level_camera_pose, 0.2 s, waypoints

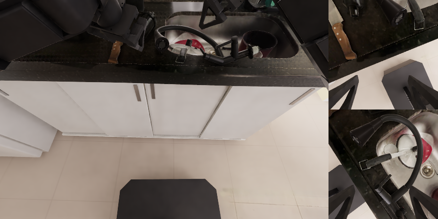R 133 229 437, -38 88 29, 60 -1 80, 84. L -97 241 342, 15 93 34, 91 0 -41, 81. Base. Camera 546, 0 86 50, 100 0 0
R533557359462588529560499580084 L476560336515593534591500459081 B500500500

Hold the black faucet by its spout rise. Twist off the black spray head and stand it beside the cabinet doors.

L476560336515593534591500459080 B510497500
